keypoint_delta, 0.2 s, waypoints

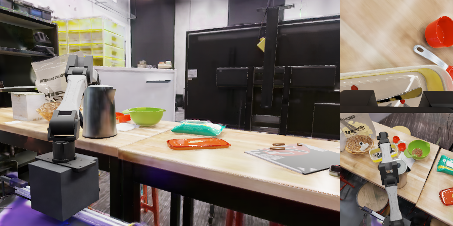R -372 227 1264, 7 84 54, 95 -21 21, 20. Camera 252, 0 14 99, 100 -2 0

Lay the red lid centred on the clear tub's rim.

R499484497505498502496500500
